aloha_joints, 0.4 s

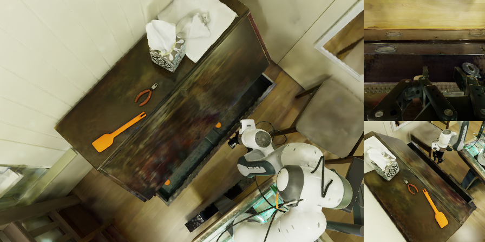R joints -63 34 16 -144 -42 185 -17, 385 -244 99, 23 5 -97, -18 98 1, 46. Camera 408 80 1576, 14 -10 -98, -60 -80 0
[-1.097, 0.586, 0.277, -2.519, -0.733, 3.231, -0.296, 0.52]

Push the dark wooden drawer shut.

[-1.053, 0.658, 0.314, -2.428, -0.706, 3.285, -0.266, 0.53]
